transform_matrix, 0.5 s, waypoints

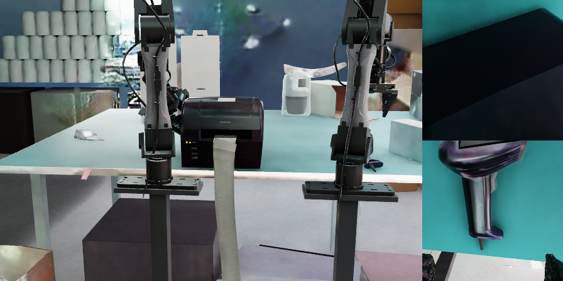R 315 -341 151, -1 1 -100, 12 -99 -1, 72. L 322 218 114, 41 -43 -80, 87 -6 48, 94. Camera -1106 -31 369, 97 11 -21, 12 -99 -1
right matrix: 0.993 0.119 -0.014 0.315 0.119 -0.993 0.012 -0.341 -0.012 -0.014 -1.000 0.151; gripper: 0.072
left matrix: 0.253 0.874 0.414 0.322 0.900 -0.055 -0.433 0.218 -0.356 0.482 -0.800 0.114; gripper: 0.094

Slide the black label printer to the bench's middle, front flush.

left matrix: 0.295 0.883 0.366 0.309 0.851 -0.068 -0.520 0.170 -0.434 0.465 -0.771 0.121
